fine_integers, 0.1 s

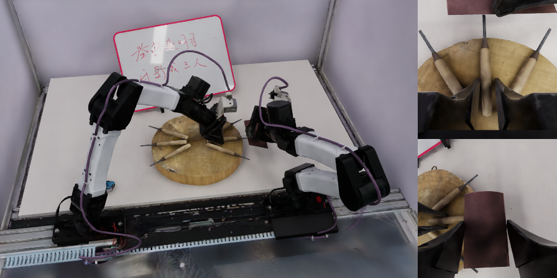R 253 -231 103, 89 11 -44, -4 -94 -33, 66. L 274 -117 64, -7 -77 -64, -100 7 2, 21. Camera -739 62 1041, 72 -10 -69, -13 -99 0
25325,-23078,10342,-24422,3118,-14826,6611,27429,-11653,6442,16392,-17308,7428,2059

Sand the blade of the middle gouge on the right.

24645,-22994,9038,-24821,3316,-14346,4638,26366,-10241,3850,17039,-17475,6403,0
